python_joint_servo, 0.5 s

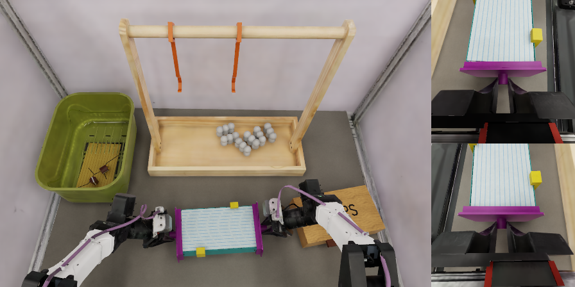R joints 3 96 54 -48 -59 -88, 263 -163 75, -6 86 -51, 100 4 -4, 22. L joints -11 82 37 -17 56 56, 240 132 71, 8 -87 -50, -99 -12 6, 22. Camera 4 -2 1050, 50 0 -86, 1 -100 1
right.servo_j([0.057, 1.672, 0.941, -0.833, -1.028, -1.543])
right.gripper.move(0.022)
left.servo_j([-0.192, 1.440, 0.637, -0.295, 0.983, 0.973])
left.gripper.move(0.022)

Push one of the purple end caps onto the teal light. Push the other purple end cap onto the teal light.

right.servo_j([0.102, 1.700, 0.951, -0.809, -1.032, -1.547])
right.gripper.move(0.000)
left.servo_j([-0.231, 1.476, 0.650, -0.259, 0.989, 0.963])
left.gripper.move(0.000)
